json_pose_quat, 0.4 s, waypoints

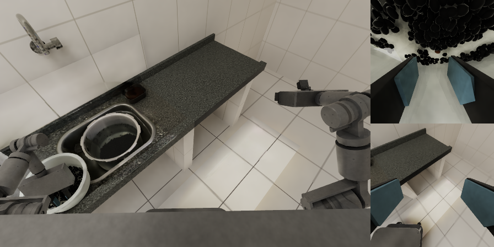R 534 -388 353, 74 1 -67, 2 -100 1, 82. L 261 507 38, -44 -23 -87, 46 -89 0, 40. Base. Camera 77 -2 816, 59 0 -81, -1 -100 -1
{"right": {"position": [0.534, -0.388, 0.353], "rotation": [0.001, 0.915, 0.013, 0.404], "gripper": 0.082}, "left": {"position": [0.261, 0.507, 0.038], "rotation": [0.060, 0.939, 0.231, -0.248], "gripper": 0.040}, "base": [0.000, 0.000, 0.000]}

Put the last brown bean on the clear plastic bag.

{"left": {"position": [0.265, 0.498, 0.032], "rotation": [0.060, 0.938, 0.233, -0.248], "gripper": 0.014}}
